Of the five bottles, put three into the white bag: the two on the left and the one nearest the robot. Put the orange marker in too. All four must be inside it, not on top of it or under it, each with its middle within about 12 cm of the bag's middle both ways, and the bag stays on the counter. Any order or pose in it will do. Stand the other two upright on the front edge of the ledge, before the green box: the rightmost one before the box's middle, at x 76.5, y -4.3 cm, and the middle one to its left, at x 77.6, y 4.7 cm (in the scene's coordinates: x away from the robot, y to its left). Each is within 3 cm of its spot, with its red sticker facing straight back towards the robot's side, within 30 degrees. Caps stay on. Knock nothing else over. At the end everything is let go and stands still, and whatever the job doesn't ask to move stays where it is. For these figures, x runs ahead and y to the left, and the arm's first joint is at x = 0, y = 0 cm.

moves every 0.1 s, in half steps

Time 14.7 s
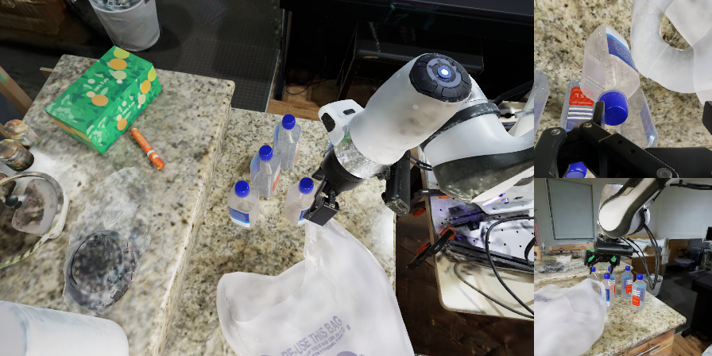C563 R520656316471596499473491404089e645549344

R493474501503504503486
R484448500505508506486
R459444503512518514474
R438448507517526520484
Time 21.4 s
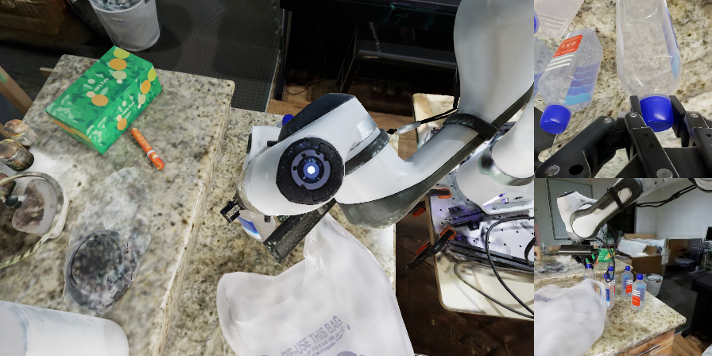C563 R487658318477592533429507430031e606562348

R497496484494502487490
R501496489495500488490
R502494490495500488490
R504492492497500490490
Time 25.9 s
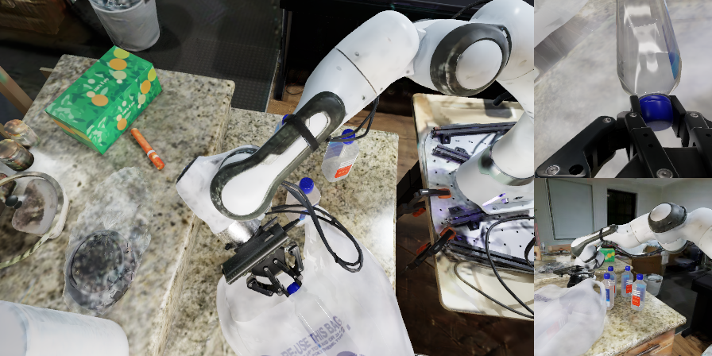C563 R517692276563554444424533444031e573606360

R514534491506504500490
R510532494506504500490
R509528495506504500490
R509526498507504499490
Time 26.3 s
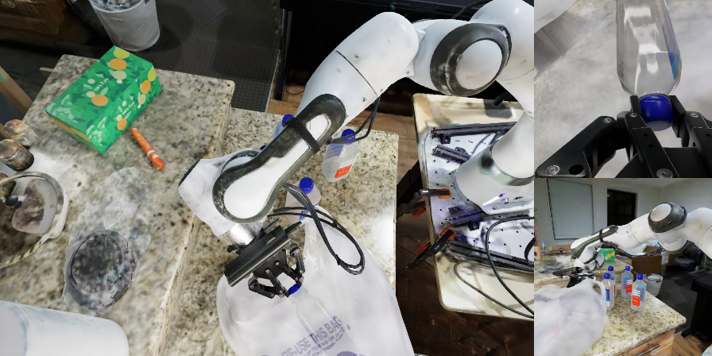C563 R518693275563554444423532444031e573606360

R507524499507504499490
R507524499507504499490
R507520499507504499490
R505516503506504498490
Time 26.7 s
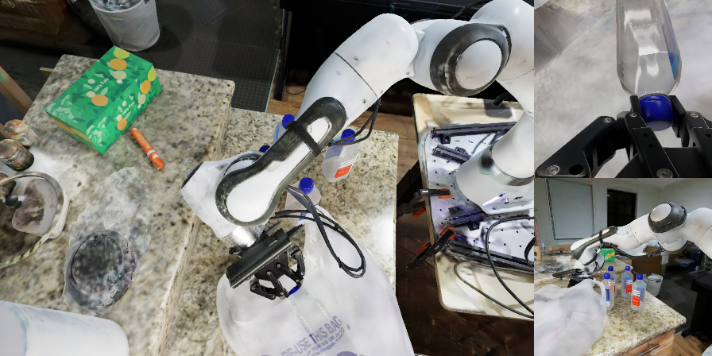C563 R518695274563554444423533445031e573606361

R503508503506502498490
R501504504
R498502504
R500502503
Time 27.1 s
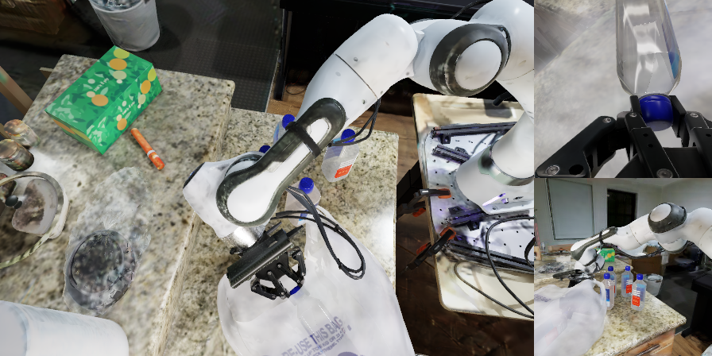C563 R519696274563554444423534446031e573606361

hold
hold
hold
hold
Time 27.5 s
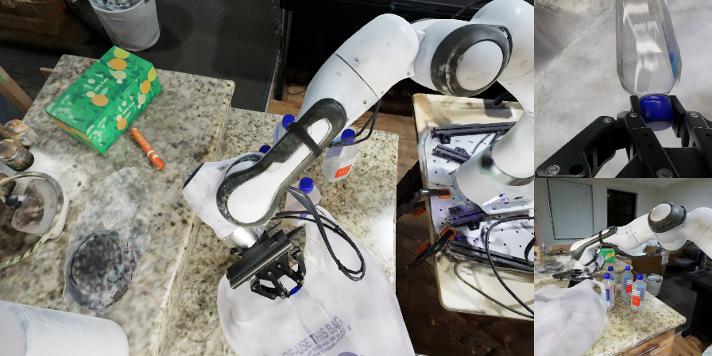C563 R519696274563555444423535447031e573605360

hold
hold
hold
hold
R500502503500500500514
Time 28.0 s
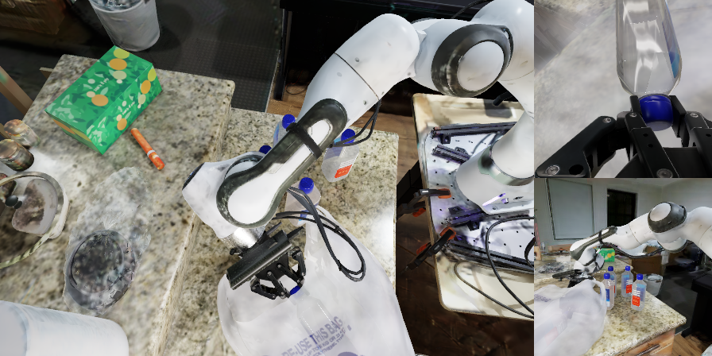C563 R519696275563555445423535447031e573605360

R501500502500500500514
R501500502498500501514
R500498500498500501507
R500496497
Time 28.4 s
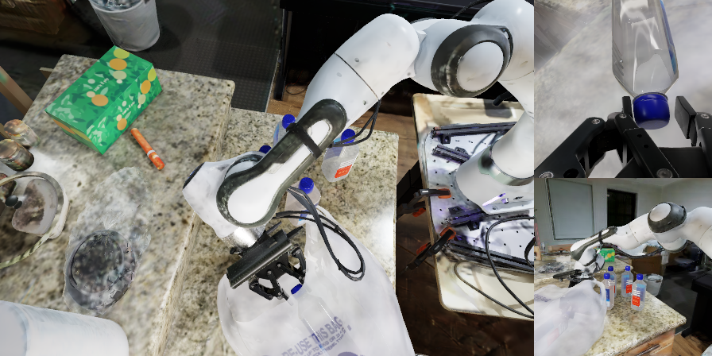C563 R519697275563555445423535447045e573605360

R500496497
R500496497
R500496497
R500496497
R502496499
hold
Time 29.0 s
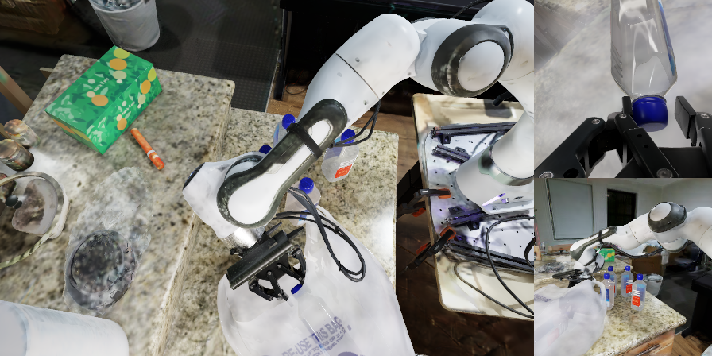C563 R518696275562555445422535447045e573605360

R482470507504498502500
R462442514508498504500
R436408514521498509500
R419384513533498511500
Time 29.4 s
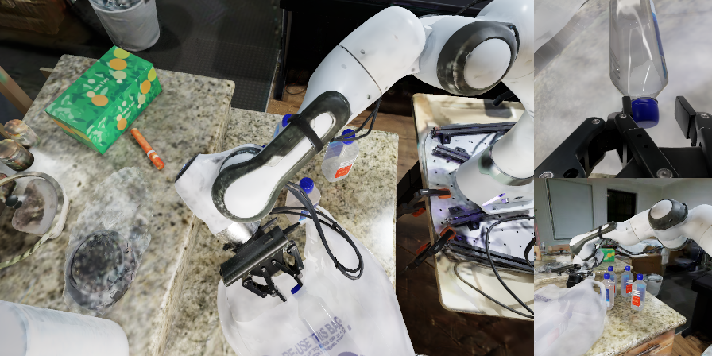C563 R513689276560559447421533448045e574602358

R417390520545498517500
R422406529551498520500
R439440551553498523500
R454464573553500523500
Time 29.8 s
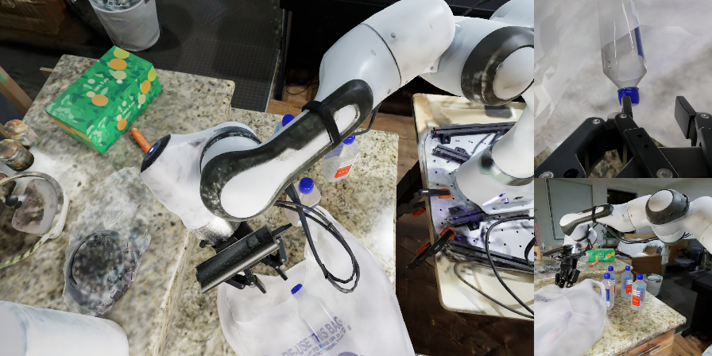C563 R503675280551577462417533455045e576596351

R473472583551500523500
R488470588551502523500
R504458580550500526500
R515448568550500528500
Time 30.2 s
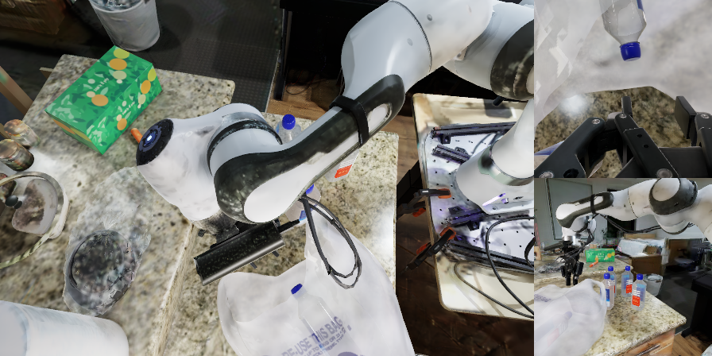C563 R499669291540590482413531462045e581587348

R525440560550498531507
R532436557551498533507
R537440560550496534512
R540446563548496535507
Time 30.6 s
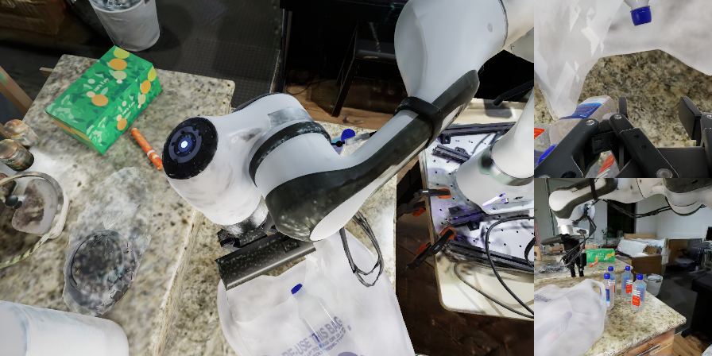C563 R502659298525597504410525465055e592574346

R546454564548494535508
R548462564546494537500
R555470559545492535500
R559474555544490536500
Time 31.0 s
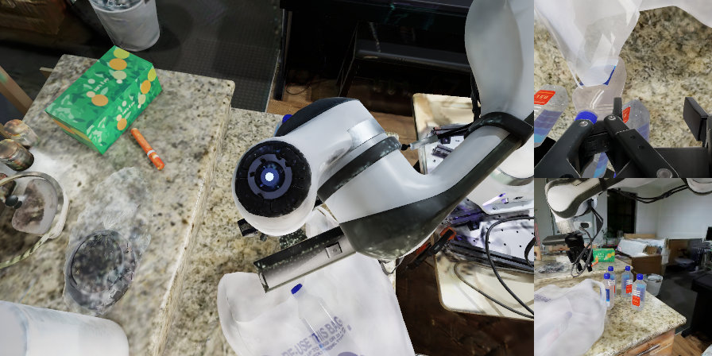C563 R507653305507596527408516465060e606562343

R564478551542490538500
R564482545539488537500
R550486534529492528500
R543488529526492525500
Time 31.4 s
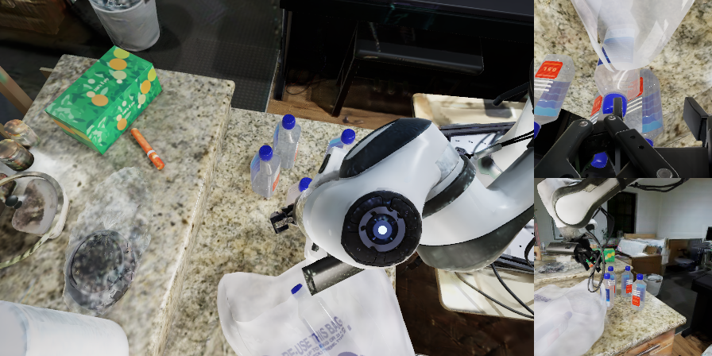C563 R515652311492590543408510462060e619555342

R533488524522492523500
R527490519521492522500
R523492512517494520500
R519492507514494517500
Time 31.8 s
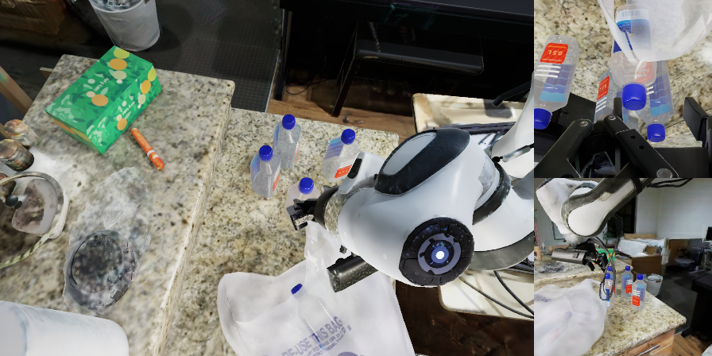C563 R521651315481583553409505459060e628552341

R514490504511494517500
R511490501510494515500
R510490499510494515500
R510490497510494515500
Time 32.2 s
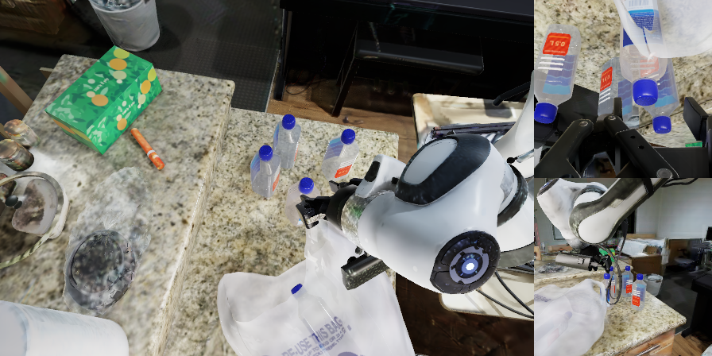C563 R524651317476579557410503457060e632551340

R505490493507496512500
R499490490504496507500
R494490487500498506500
R490490485
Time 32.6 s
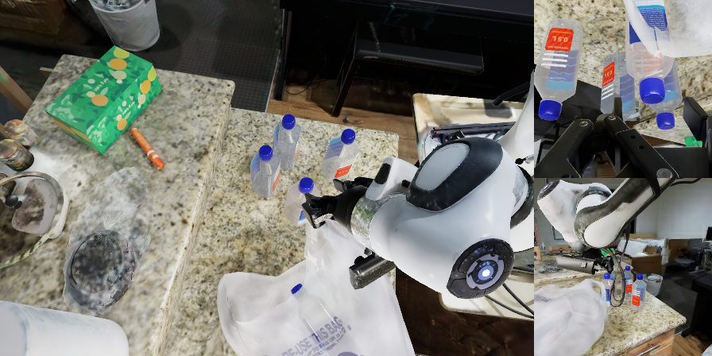C563 R526651318473576559410502456060e635551340

R488490486
R488492486
R490492488
R491494489
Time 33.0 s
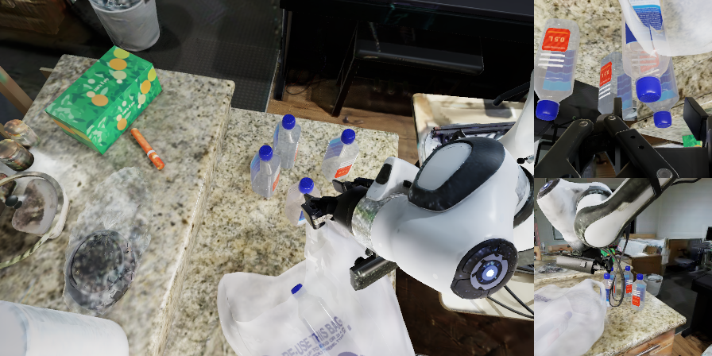C563 R525650317471576558410500456060e635551340

R492494491
R494496492
R496498495
hold
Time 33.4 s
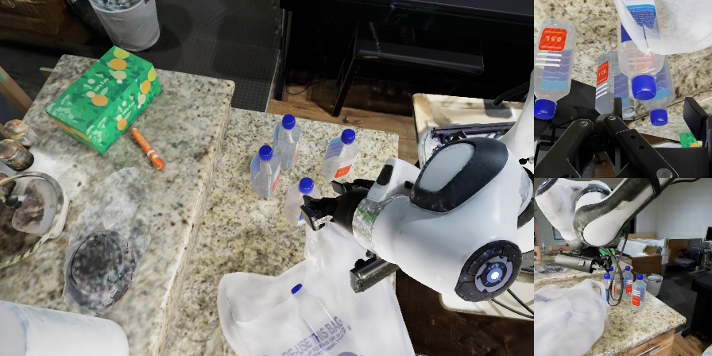C563 R524649316470576558411499455060e635551340

hold
hold
hold
hold
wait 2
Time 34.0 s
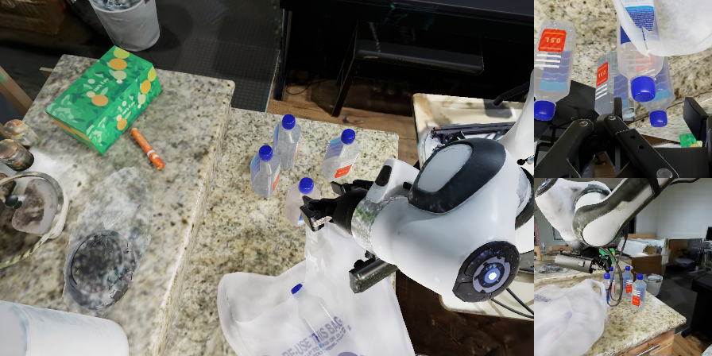C563 R524650316471576558411499455060e635551340

hold
hold
hold
hold
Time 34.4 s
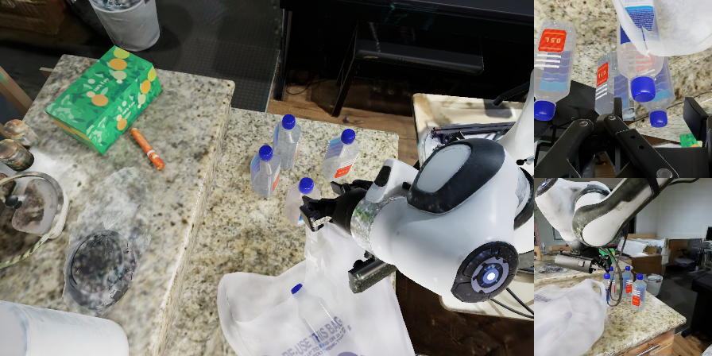C563 R524650316471576558410500455060e635551340

hold
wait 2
R491522518
R483546535500498500500
R483544535
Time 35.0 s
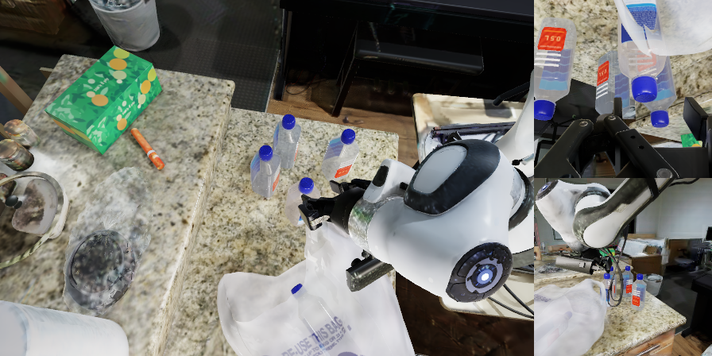C563 R523652318471575559410501456060e633551340

R479556541
R479558541497496503500
R479558541497496503500
R481560542496496501500
